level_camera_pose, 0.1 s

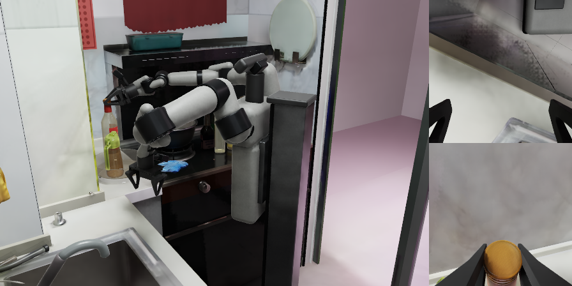R -449 399 1592, -89 34 -32, -34 1 94, 28. L -239 629 1251, -3 100 3, 86 4 -50, 89. Base. Camera 725, 0 34 94, 100 0 0
R388600648411534468466501594028 L440657563497600503586504450089 B500500500

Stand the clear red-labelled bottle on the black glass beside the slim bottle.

R402601650410535473471502596000
